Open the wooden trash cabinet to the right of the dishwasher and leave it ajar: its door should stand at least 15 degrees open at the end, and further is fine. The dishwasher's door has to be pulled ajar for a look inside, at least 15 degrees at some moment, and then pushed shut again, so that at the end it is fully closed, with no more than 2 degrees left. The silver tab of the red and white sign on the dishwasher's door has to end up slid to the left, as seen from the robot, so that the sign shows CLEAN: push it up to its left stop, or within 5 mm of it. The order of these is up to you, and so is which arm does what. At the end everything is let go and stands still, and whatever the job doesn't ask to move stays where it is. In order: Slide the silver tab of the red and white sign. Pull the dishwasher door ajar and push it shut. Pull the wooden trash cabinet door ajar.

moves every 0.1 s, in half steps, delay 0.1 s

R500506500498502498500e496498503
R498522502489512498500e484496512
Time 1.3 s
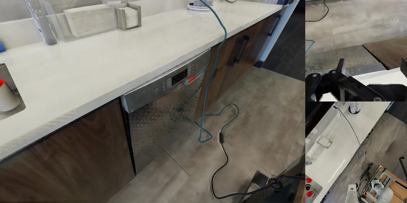C543 R543502338491598485418484446087e640428271

R499546506474526495500e465492528
R498574511458542493500e442488547
R499600516443560489500e423488571
R499620523428574486500e408490597
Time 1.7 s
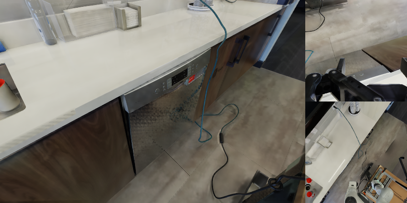C543 R543510339490596473409479463087e634427277

R497630527413588485500e403498624
R495634534403600484500e405508651
R493632544392610482500e416524673
R492628559382618482500e432542692
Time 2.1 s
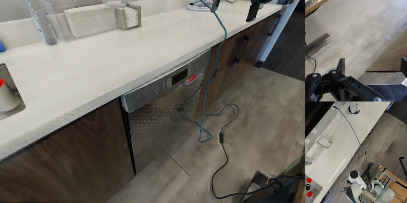C543 R543530344474577442403482519087e623428294

R496624578374624483500e453562706
R505620601368628487500e483584712
R515616621363628492500e516604713
R529616637363628498500e547622705
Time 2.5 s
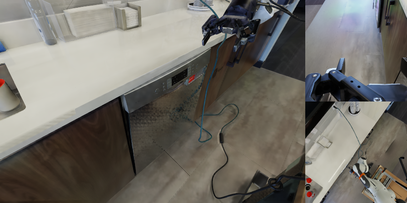C543 R545550356435539435437520575087e618438322

R546618650362624506500e574638687
R567624654366620514500e596650666
R588628649372614523500e611656640
R605632640379608529500e620660614
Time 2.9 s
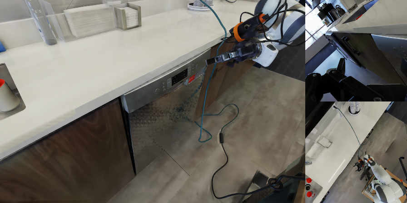C543 R555571377403506477488571569087e629456347

R616632623390600533500e622656587
R619628602405592536500e617648561
R612618579419580535500e606634539
R598600559435568532500e590614522
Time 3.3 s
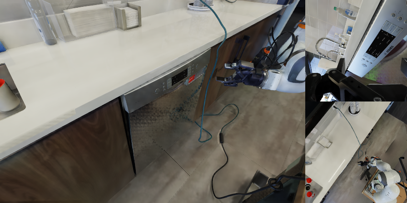C543 R574592392404494528501596527087e645476358

R578576543451552529500e572588512
R552548532466536521500e548560504
R528520527481520514500e525532501
R511502522492510510500
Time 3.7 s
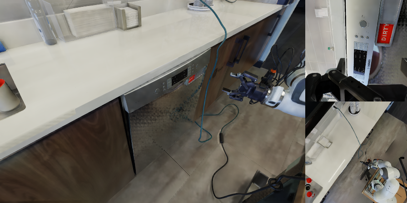C543 R584603395414493550495600506087e654488361

R502492520497506507500
R499490516497504505500
R501490514497504505500
R504492511
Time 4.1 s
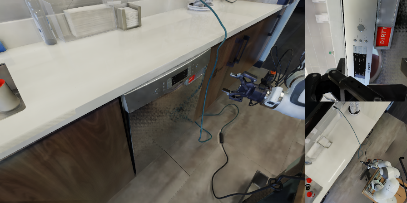C543 R584603396414492551494600505087e655489361

R504492509
R503494505
R503496504
hold
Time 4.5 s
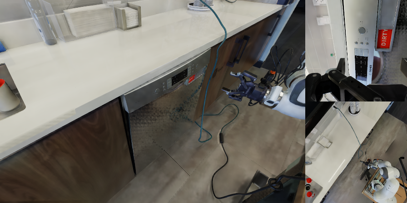C543 R584603397415491552492600504087e655489361

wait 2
R494496528500502500500
R486496558500506500500
R481496567
R473500577500504498500
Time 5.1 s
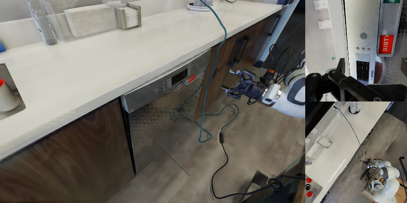C543 R584601404417489555490599505087e654489361

R468508580499504494500
R469512568499502494500
R461514567499502494500
R455518571497502495500
